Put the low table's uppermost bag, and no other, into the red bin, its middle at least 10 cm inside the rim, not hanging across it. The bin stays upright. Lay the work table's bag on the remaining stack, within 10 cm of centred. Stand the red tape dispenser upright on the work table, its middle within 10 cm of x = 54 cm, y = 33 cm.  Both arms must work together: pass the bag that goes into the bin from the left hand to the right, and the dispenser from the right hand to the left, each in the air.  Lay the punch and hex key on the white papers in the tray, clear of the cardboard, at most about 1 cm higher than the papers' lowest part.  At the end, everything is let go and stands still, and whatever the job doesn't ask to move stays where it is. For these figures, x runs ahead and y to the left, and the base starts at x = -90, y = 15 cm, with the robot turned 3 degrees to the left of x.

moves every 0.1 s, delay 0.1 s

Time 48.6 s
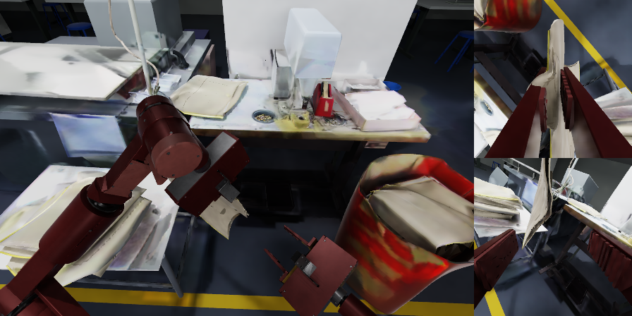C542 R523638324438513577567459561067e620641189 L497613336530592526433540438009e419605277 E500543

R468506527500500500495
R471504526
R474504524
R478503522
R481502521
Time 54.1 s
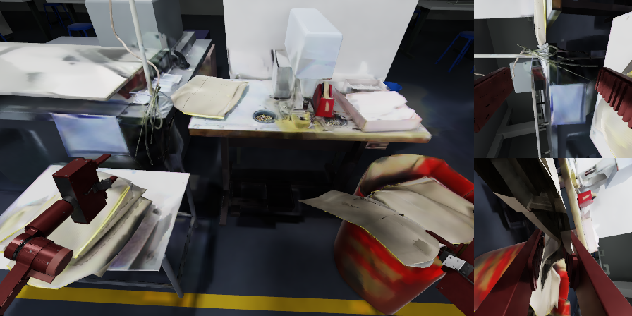C542 R626638325483536592530413539018e665602168 L398631379512521597497598479077e376638217 E500542

R554499476498507491490
R554500476497507492490
R555500476497507492490
R555499476498506492490
R554499476498506492490
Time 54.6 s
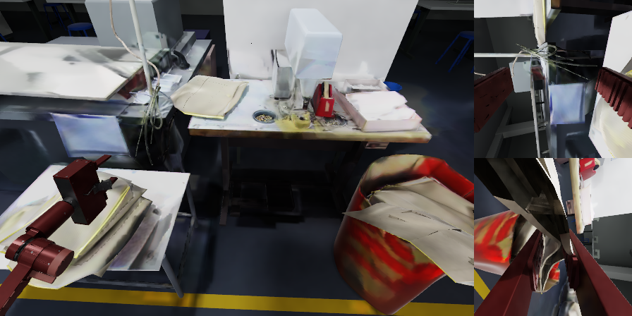C542 R654636313500540592521411539018e667586155 L398631379512521597497598479077e377639217 E500542

R554500476497507491490
R553499477498507492490
R552499477498506492490e500474488
R544500481498505493490
R535500485498504495490
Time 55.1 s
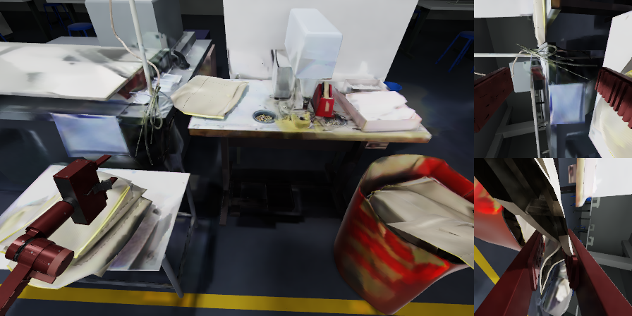C542 R681636301516542589512410541018e667573147 L398631379512521597497598479077e377639217 E500542

R523499490499503497490
R514500493500502498490
R507500497
hold
hold
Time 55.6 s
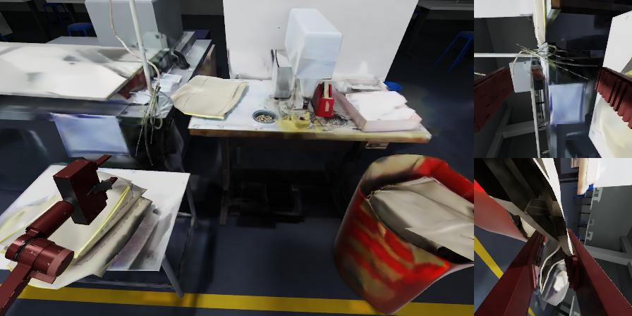C542 R690635298521542588510409541018e667570146 L398631379512521597497598479077e377639217 E500542

hold
B505499500
B509498499
B514497499
B518496499
B520495499
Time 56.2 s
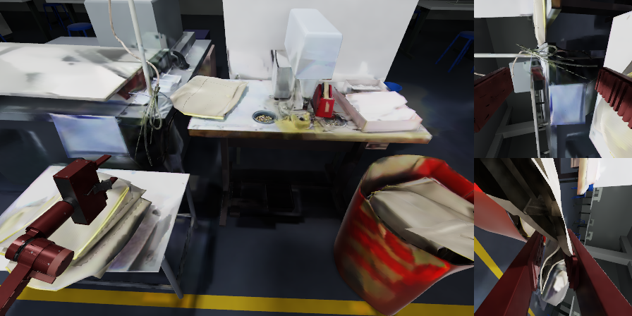C544 R691635297521542588510409541018e669569145 L399631377511521597497598479077e379638215 E500542

B520495499
B520495498
B520495498
B520495498
B520495498
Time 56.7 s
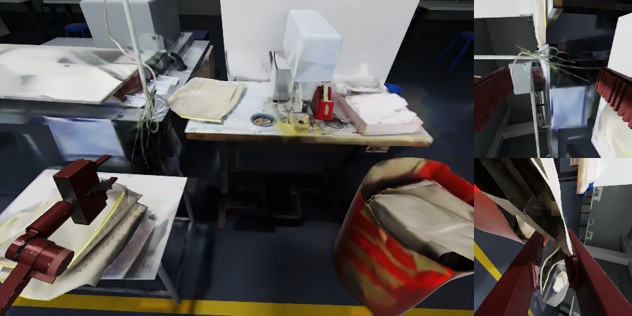C542 R690633295523542588511409541018e665567143 L400629380513521597497598479077e376636219 E500542

B520495498
B520495498
B520495498
B520495498
B521495499
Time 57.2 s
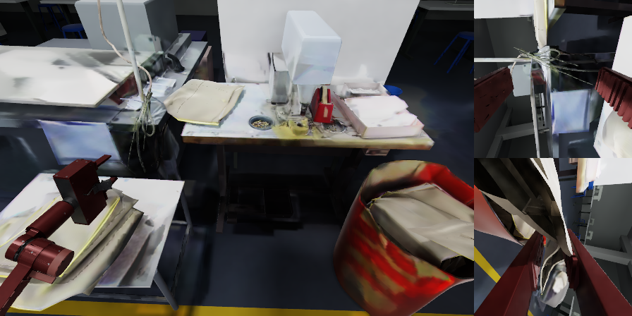C543 R692632298522542588511409541018e667566146 L401628381513521597497598479077e378635219 E500542

B520495499
B520495499
B520495498
B520495498
B520495498
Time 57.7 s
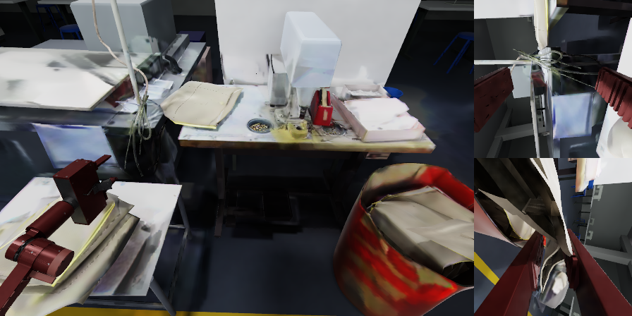C542 R694632298522542588510409541018e670567146 L403628380512521597497598479077e381636218 E500542

B520495498
B520495498
B520495498
B521495498
B521495499
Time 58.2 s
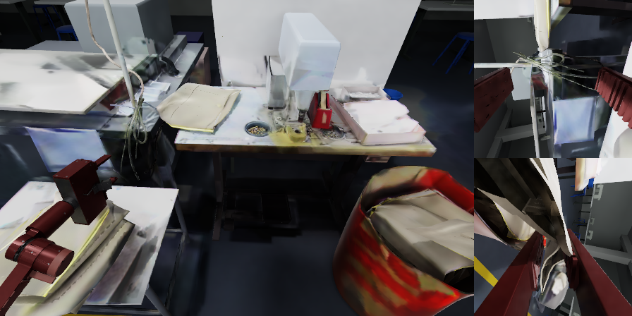C542 R686632292522542588511409541018e662566140 L395628376513521597497598479077e372635214 E500542

B521495499
B520495499
B520495498
B520495498
B520495498
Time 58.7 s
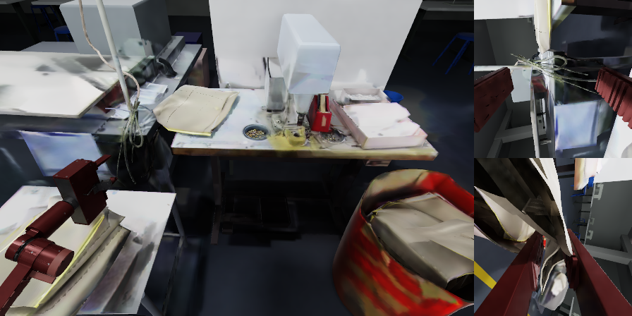C543 R689637293522542588511409541018e665571141 L399633377513521597497598479077e376640216 E500542

B520495498
B520495498
B520495498
B520495499
B520495499
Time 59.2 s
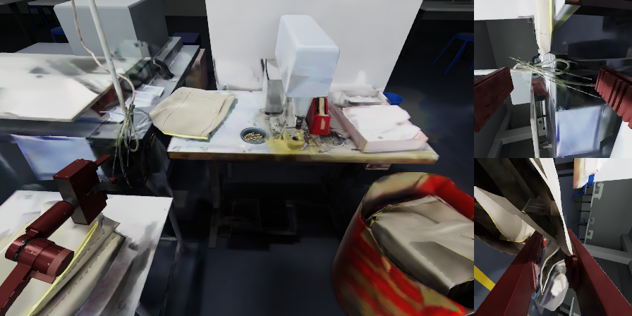C543 R690632294522542588510409541018e666566142 L399628377512521597497598479077e376635215 E500542

B520495498
B520495498
B520495498
B520495498
B520495498
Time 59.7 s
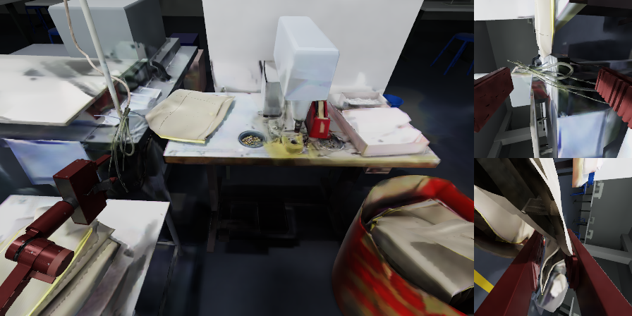C542 R688632298522542588510409541018e664566146 L396628380512521597497598479077e374635218 E500542

B520495499
B520495499
B521494498
B521494498
B521495498
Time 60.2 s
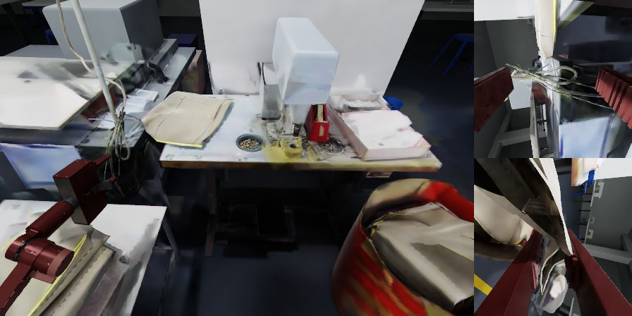C542 R690633299522542588511409541018e666567147 L399629382513521597497598479077e376636220 E500542

B520495498
B520495498
B520495498
B520495499
B520495499
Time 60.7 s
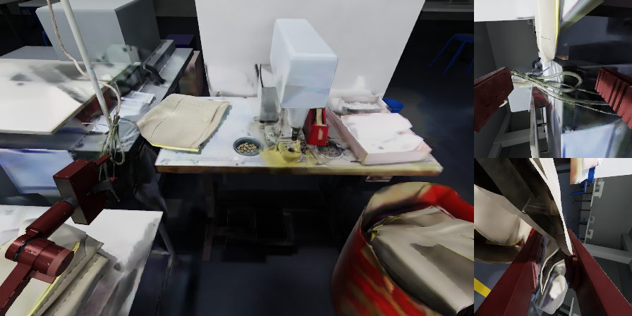C543 R690633295522542588510409541018e666567143 L399629379512521597497598479077e376636217 E500542

B520495498
B520495498
B520495498
B520495498
B520495498
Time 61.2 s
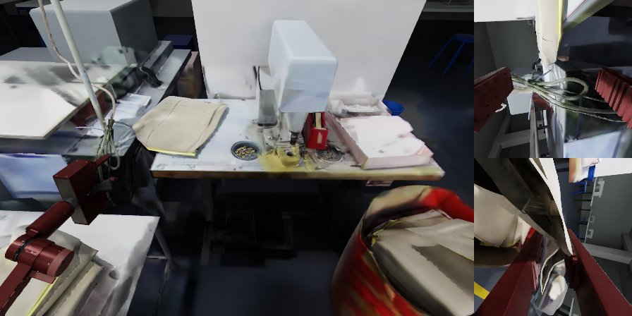C543 R690633295523542588511409541018e665568143 L400629380513521597497598479077e376637218 E500542

B520495499
B520495499
B520495499
B520495498
B520495498
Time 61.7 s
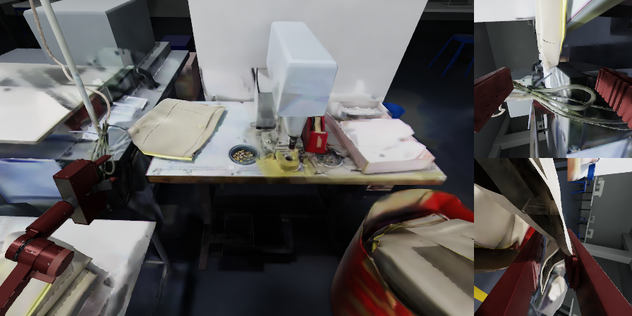C544 R693633299522542588511409541018e668568147 L402629383513521597497598479077e379637222 E500542

B521495498
B521495498
B521495498
B520495498
B520495498
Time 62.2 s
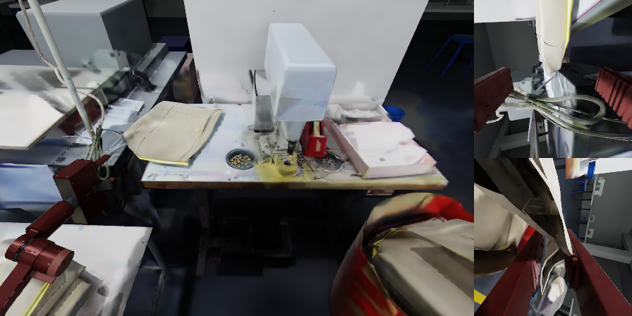C543 R688637294523542588511409541018e663572142 L398633379513521597497598479077e374641217 E500542

B520495499
B520495498
B515496499
B510497499
B506498500
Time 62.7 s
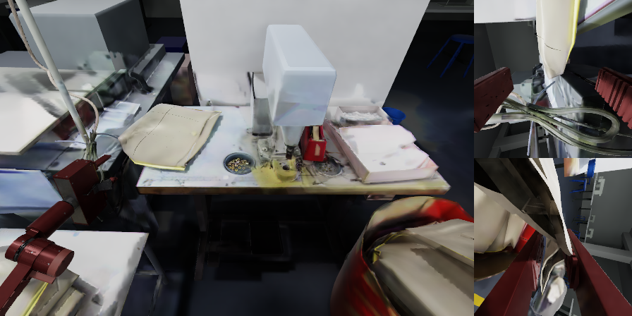C542 R689631296522542588510409541018e666565144 L398627378512521597497598479077e376634216 E500542

hold
hold
hold
hold
E325563
E325563
